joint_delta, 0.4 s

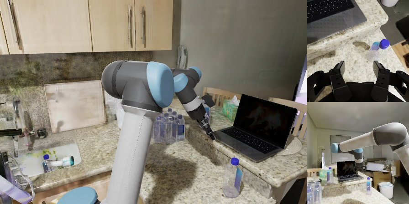R joints -347 -115 -73 115 -62 -127, 574 -123 472, 35 -40 -85, -71 -71 4, 56. Camera -174 -468 882, 70 65 -31, 68 -73 0

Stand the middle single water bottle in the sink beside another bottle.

R437510484499548590501
